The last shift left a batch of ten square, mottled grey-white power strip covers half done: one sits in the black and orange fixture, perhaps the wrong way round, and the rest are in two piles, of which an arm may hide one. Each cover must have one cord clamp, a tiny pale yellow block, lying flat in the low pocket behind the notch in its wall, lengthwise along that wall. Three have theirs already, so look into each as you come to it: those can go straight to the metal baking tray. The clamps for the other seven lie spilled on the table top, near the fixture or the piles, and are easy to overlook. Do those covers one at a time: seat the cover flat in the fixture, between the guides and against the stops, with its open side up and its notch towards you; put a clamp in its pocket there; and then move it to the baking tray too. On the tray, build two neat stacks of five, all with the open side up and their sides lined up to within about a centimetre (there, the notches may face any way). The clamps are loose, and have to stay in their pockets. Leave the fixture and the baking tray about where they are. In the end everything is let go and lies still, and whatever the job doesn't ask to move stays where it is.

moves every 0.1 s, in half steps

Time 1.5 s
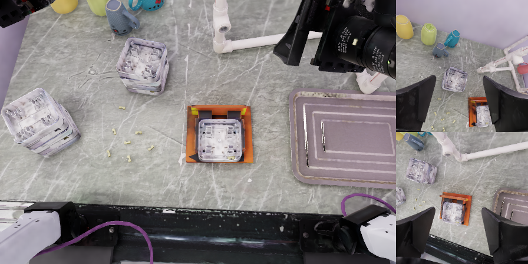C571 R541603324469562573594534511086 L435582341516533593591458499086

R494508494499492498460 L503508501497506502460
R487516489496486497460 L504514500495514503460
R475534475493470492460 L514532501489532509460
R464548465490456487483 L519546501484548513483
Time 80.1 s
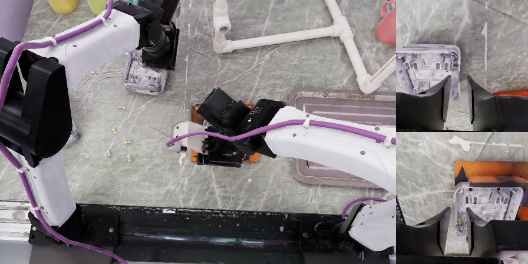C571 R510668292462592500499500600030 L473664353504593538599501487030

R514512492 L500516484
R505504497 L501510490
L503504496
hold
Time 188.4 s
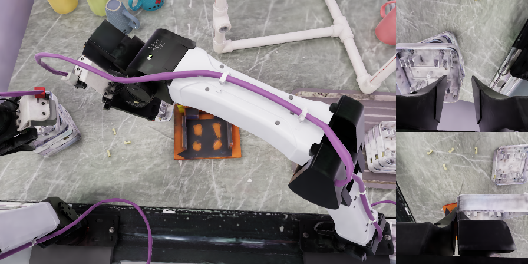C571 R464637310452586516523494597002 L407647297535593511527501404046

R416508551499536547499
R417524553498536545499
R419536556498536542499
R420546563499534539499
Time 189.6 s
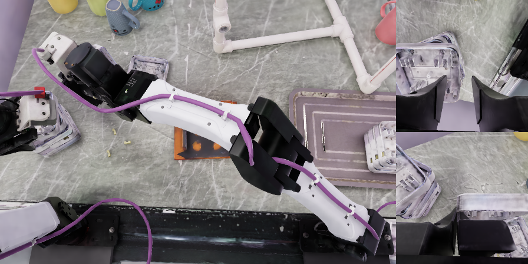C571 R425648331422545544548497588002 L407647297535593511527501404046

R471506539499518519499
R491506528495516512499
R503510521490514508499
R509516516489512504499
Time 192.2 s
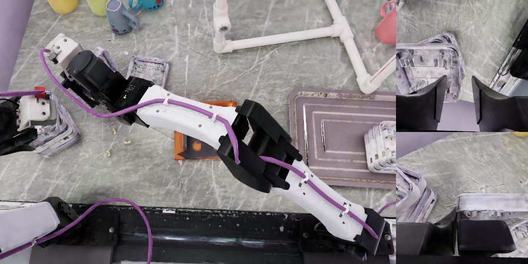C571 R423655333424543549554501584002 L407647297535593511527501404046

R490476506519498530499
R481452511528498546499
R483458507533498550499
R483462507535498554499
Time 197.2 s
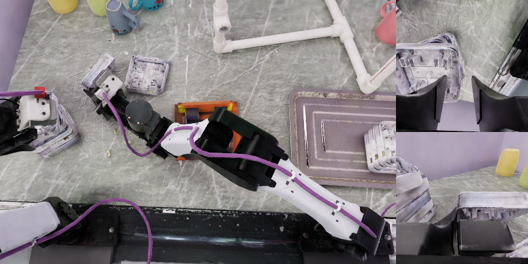C571 R424657333417482553553501585002 L407647297535593511527501404046

R512522498493502492499
R511522499495502491499
R511522499493502492499
R510522497493502492499
R510522497493502492499
R509522500495502491499
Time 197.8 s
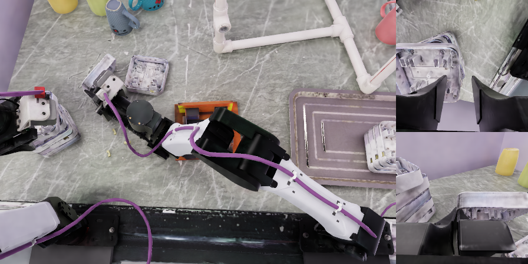C571 R425657333417483553553501585002 L407647297535593511527501404046

R505522502496502493499
R503520501496502493499
R503520501496500493499
R503520501496500493499
R501520502497500495499
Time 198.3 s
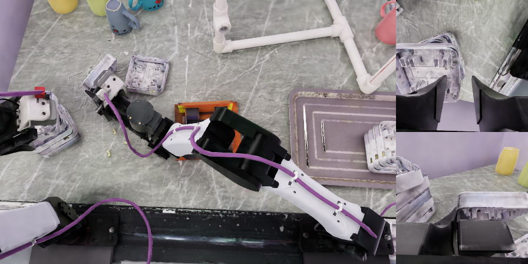C571 R425657333417484553553501585002 L407647297535593511527501404046

R499520498
R500518500
R500520500
R500518500
R500518500
R500518500
R500518500
R499518498
R500518500
R500516500
R500516500
R500516500
R500516500
R500516500
R500516500
R500516500
R500514500
R500514500
R500512500
R500510500
R500510500
R500510500
R500510500
R500510500
R500510500
R500510500
R500510500
R500510500
R502510499
R502512499
R503514498
R507516496
R510520494
R513524490498500497499
R516528489
R520530487497500495499
R524534486496502493499
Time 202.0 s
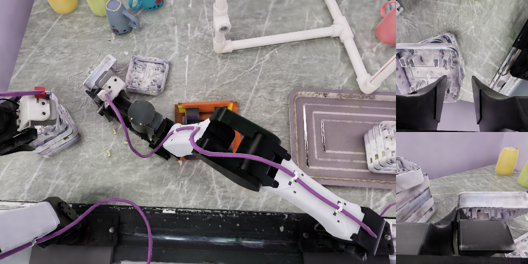C571 R426657332417483553553501585002 L407647297535593511527501404046

R526534485495502491499
R529538486495502491499
R528538484495502491499
R500500500500500500499
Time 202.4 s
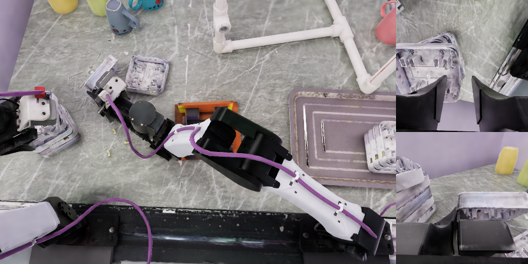C571 R427657332417484553553501585002 L407647297535593511527501404046

hold
R490498508
R491494505
R491496505
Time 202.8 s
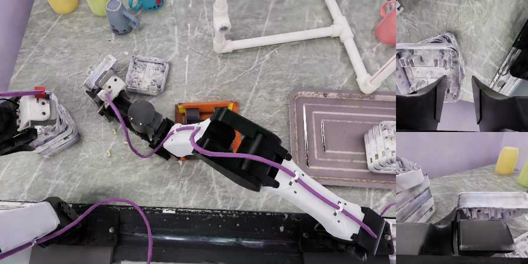C571 R426657332417484553553501585002 L407647297535593511527501404046

R497496502
R497496502
R498496501
R498492501
R497490502
R495480503502500503499
R493472504501500506499
R488462507502500512499
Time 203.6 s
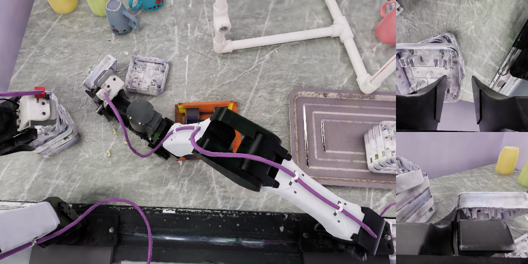C571 R425657332417484553553501585002 L407647297535593511527501404046

R482454508503500521499
R478450510500500532499
R478444510496502541499
R483438510486502549499
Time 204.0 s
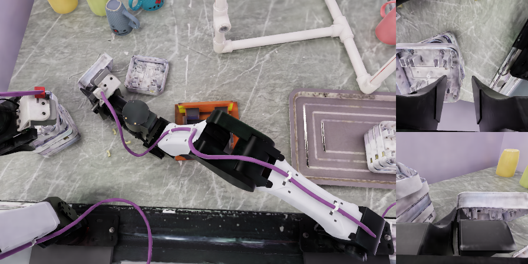C571 R422656334419479554555505584003 L407647297535593511527501404046

R483436507478502556498
R487436505473500559498
R489440504470500558498
R492448502474500549499
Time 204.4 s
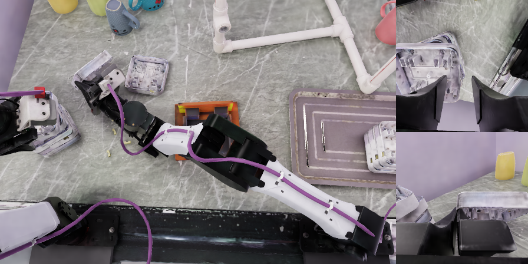C571 R420653337426470560555524580003 L407647297535593511527501404046

R494454497479498541499
R494460490485496531499
R495466487490494524499
R493468483495492519499
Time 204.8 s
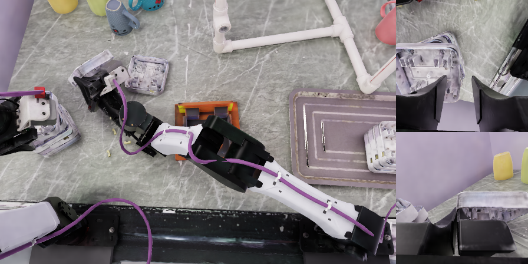C571 R420651339430467564555533577003 L407647297535593511527501404046

R492470482495492516499
R492470482497492515499
R492472482497490515499
R492472482500490512499
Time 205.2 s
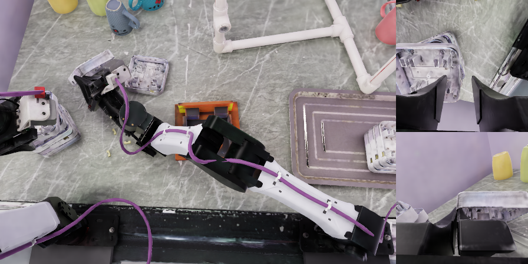C571 R421650339432467565554537576003 L407647297535593511527501404046

R491474480501490511499
R489476481502492508499
R489478481504492507499
R490480483505494504499
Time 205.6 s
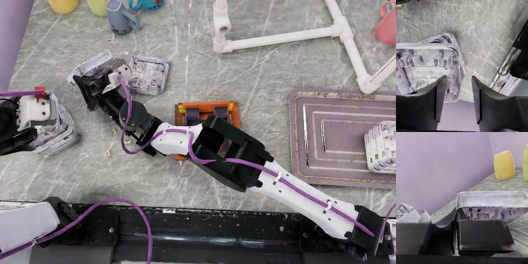C571 R420650339432466565552540576002 L407647297535593511527501404046

R491480484506496503499
R493482488507498501499
R498482492507500501499
R503482501507502501499
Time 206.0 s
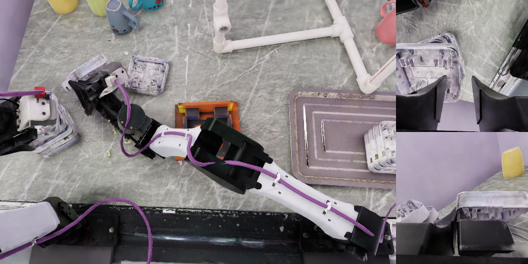C571 R418650335428466561548540578002 L407647297535593511527501404046

R509482511505506502499
R512482518504508503499
R514482522504510503499
R513482520504508503499
R513478520505508502499
R513476520504508500499
R515466523507508496499
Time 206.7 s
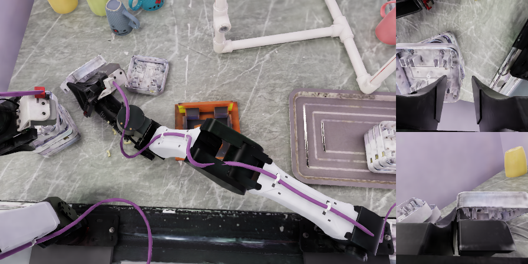C571 R417650334428466560547539579002 L407647297535593511527501404046

R516456525510508492499
R518444524513506486499
R517432518514504481499
R521424518514504472499
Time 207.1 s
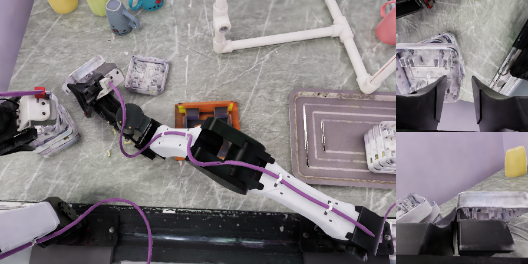C571 R418650334424470558550533581002 L407647297535593511527501404046

R523414517515502469499
R528410514516500463499
R528410509516498459499
R532420505516496455499
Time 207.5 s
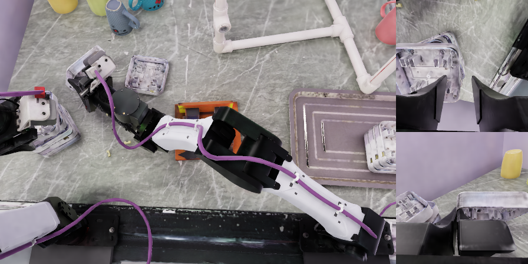C571 R420645334419483556553519583002 L407647297535593511527501404046

R536432503513496449499
R545448498506496449499
R553460493500496447499
R564470487494492448499
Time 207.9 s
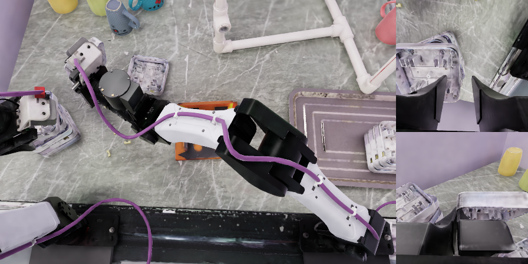C571 R424640332415504552552506585002 L407647297535593511527501404046

R572474481488490450499
R580478476483488450499
R583480472481488449499
R587484467479488450499
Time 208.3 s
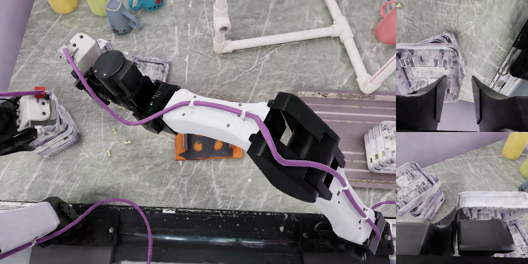C571 R432639328416529545548502588002 L407647297535593511527501404046

R588488465478486448499
R581482469483488452499
R573468475487488459499
R559454483493492472499
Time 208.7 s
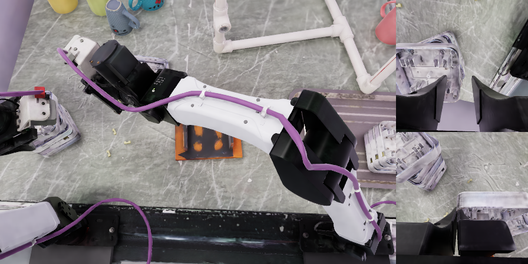C571 R442644322424555534542502591002 L407647297535593511527501404046

R549446489496494481499
R536440498502496492499
R524436505
R516432512507500505499
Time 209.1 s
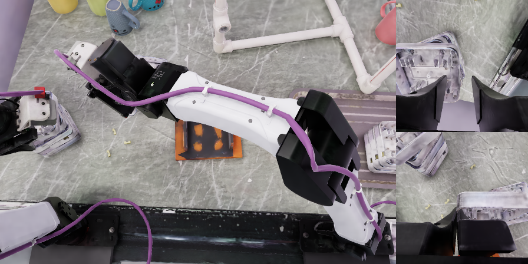C571 R446646319429564529540502592002 L407647297535593511527501404046

R511426515510500510499
R506422519511502512499
R506422519511502512499
R505428518511502512499
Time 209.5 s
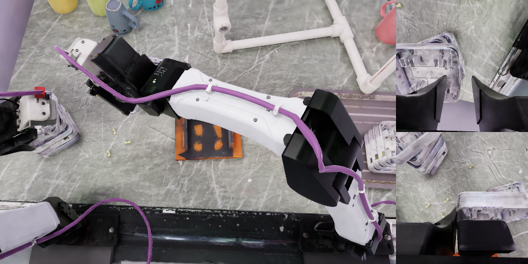C571 R447642320428563530540501592002 L407647297535593511527501404046

R501444513509502511499
R498472505506500506499
R495500503
R495516503
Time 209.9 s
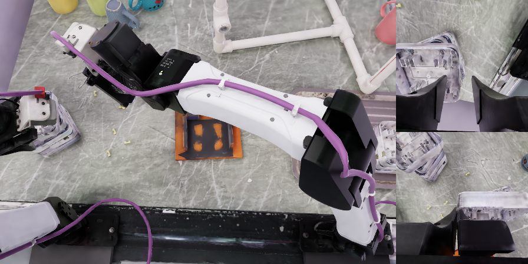C571 R448635321426559532540500592002 L407647297535593511527501404046

R495518503
R494518501
R495518503
R497518502
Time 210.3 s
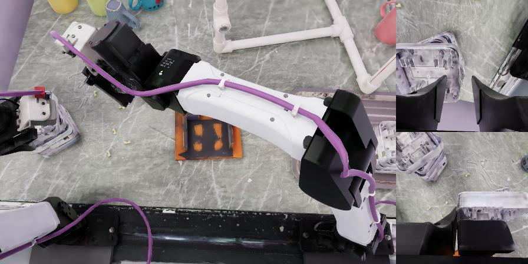C571 R447634321425558532540500592002 L407647297535593511527501404046

R499520503
R498520501
R500520500
R502516499
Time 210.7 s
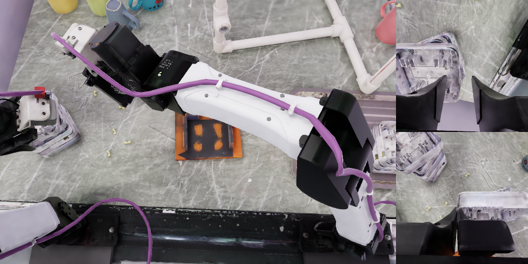C571 R447636321426559532540500592002 L407647297535593511527501404046

R502508499
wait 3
R512500493494502494499
R524500489491502489499
R558486486488512482499
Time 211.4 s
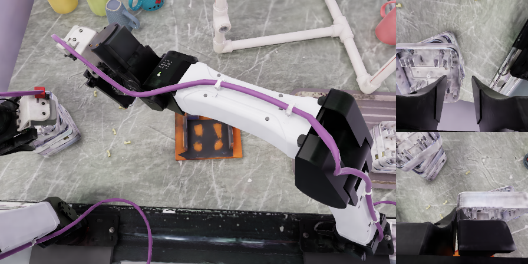C571 R448637321427561531540500592002 L407647297535593511527501404046

R590470484484522475499
R632452482480536468499
R665424484476548465499
R683418483476554465499
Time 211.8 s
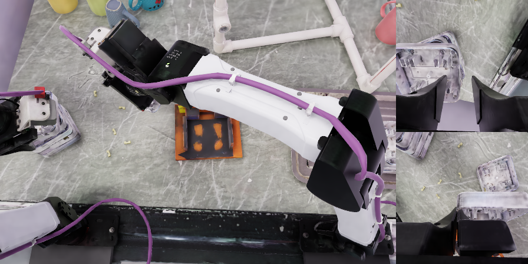C571 R462636319443575533552501586002 L407647297535593511527501404046

R691432481474558466499
R697478475468558463499
R699518467461558460499
R704552459456558458499
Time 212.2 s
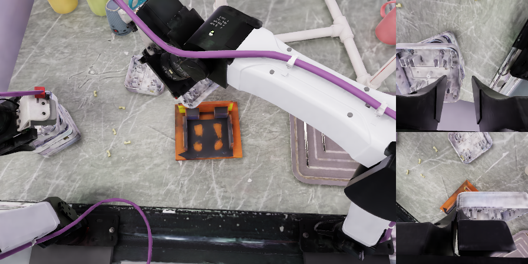C571 R486630320461585537572503569002 L407647297535593511527501404046

R706568454452558458499
R702564451452556463499
R695554451452556467499
R691548448450554473499
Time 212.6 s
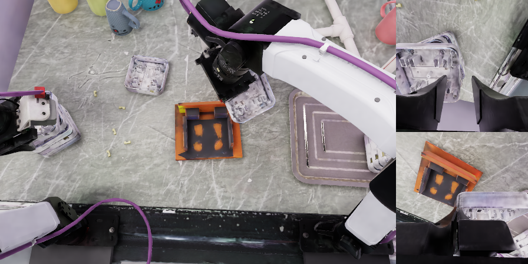C571 R514640319485596525589502546002 L407647297535593511527501404046

R685546442448554476499
R682548435445552480499
R677546431442550482499
R669544426442548487499
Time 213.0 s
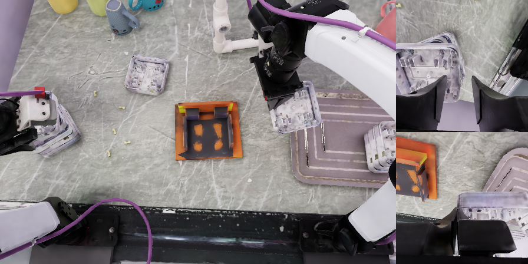C571 R541649318498600507598501519002 L407647297535593511527501404046

R662540426441546492499
R639542425444538494499
R617544426448528497499
R575552429453516499499
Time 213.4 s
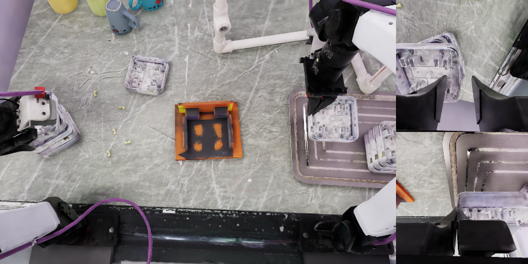C571 R563655316499600492600501494002 L407647297535593511527501404046

R543556430459506500499
R518548437466500501499
R507542446473498501499
R503532452478498501499
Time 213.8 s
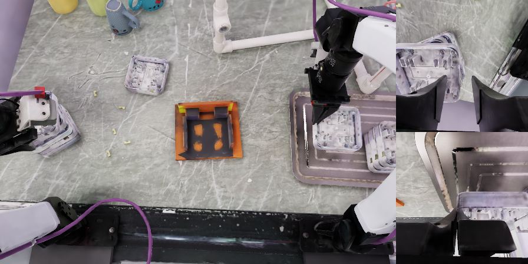C571 R567662314498599485600500492002 L407647297535593511527501404046

R502524451479500500499
R502516451479500500499
R504508450479500500499
R503506448478500501499
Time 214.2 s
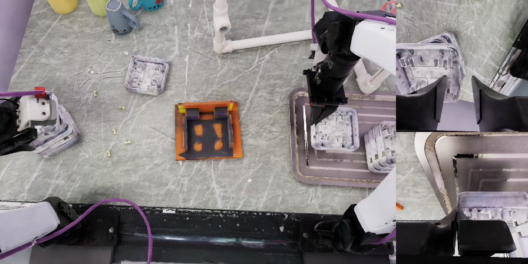C571 R567664315498599486600501492002 L407647297535593511527501404046

R504504445477500499499
R503504443477500499499
R502502451479500500499
R504498461481500499499
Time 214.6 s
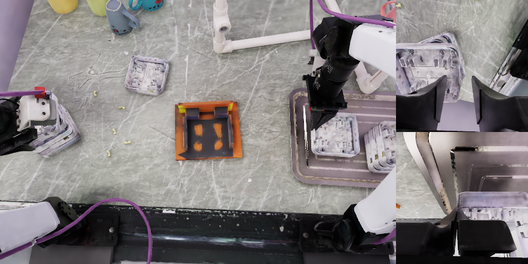C571 R567665311498598481600501492002 L407647297535593511527501404046

R502496474487500501499
R502496483491500500499
R501496493
R501496497
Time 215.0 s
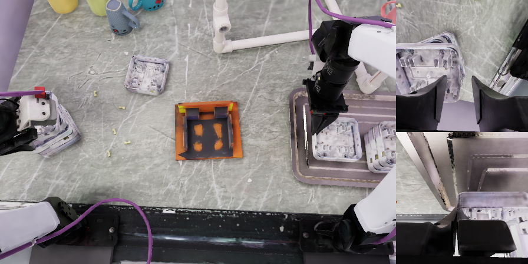C571 R567665308498597476600500492002 L407647297535593511527501404046

hold
hold
R500500504
R500500504
R500500504
R500500504
R500500504
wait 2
R500502504
R500506504
R500512504503500498499
R500518504
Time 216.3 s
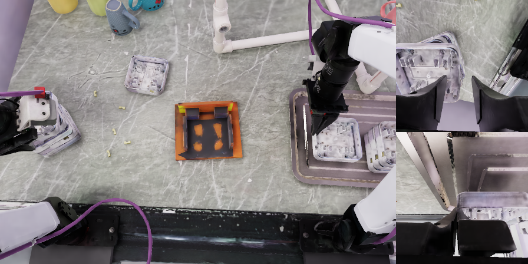C571 R567665308498597476600501493002 L407647297535593511527501404046

R499526503
R500532500
R500532500502500499499
R502530499
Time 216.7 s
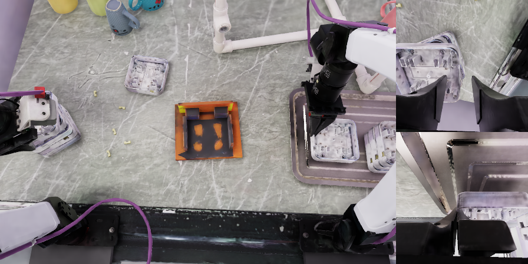C571 R567668308498597477600501493002 L407647297535593511527501404046

R503524501
R501520502
R501516502
R502512499
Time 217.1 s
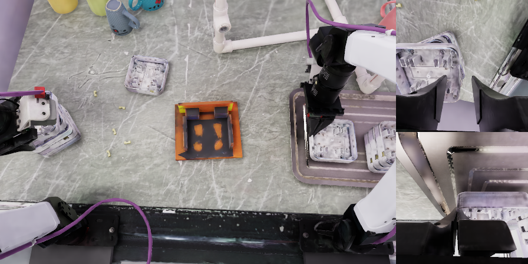C571 R567669309497598478600501493002 L407647297535593511527501404046

R503510496
R502510495
R501508497
R502504499
